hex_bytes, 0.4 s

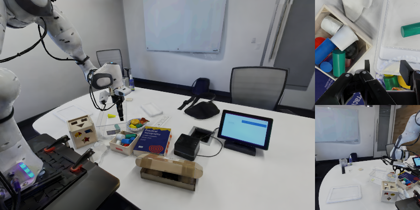R -252 507 842, 1 100 0, -28 1 96, 50. Camera 660, -2 45 89, 100 4 0

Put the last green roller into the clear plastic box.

7745E08A87D28158AB6F1
